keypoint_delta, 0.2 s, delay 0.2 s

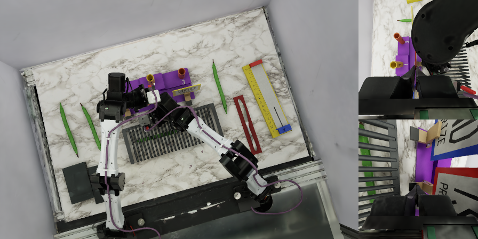R -96 1288 192, -66 74 14, -30 -43 85, 0. L -108 1164 215, 77 59 24, 25 7 -97, 3. Camera 1342, 0 99 11, 100 0 0

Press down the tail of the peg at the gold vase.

R510517496501501492500502492 L502501498500500507502500498
